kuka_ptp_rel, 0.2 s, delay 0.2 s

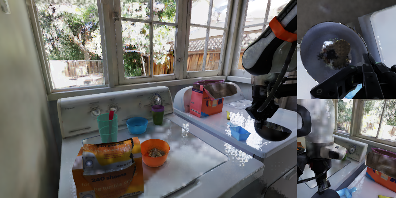R joints -34 -19 9 -155 -2 135 -12, 339 -183 125, -6 -7 -100, 23 97 -8, 3. Camera 31 431 396, 88 -37 -29, -39 -92 -1

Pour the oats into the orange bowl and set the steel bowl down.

PTP_REL {A1 -1.27, A2 2.13, A3 0.98, A4 -0.42, A5 -4.38, A6 2.45, A7 3.62}
GRIP(0.5)
